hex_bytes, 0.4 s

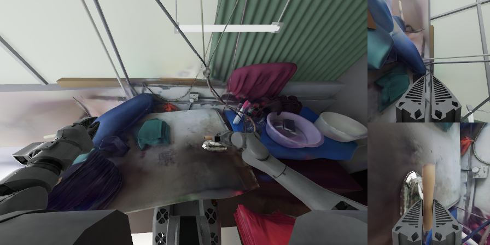R 263 657 441, -3 82 57, -3 -58 82, 33. L -387 328 307, -24 30 92, 0 -95 31, 17. Base. Head 0 47. Camera 755, 0 74 67, 100 0 0

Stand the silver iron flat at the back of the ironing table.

8327EF754854816806FFF8007FC802800800800DA7800800800800800
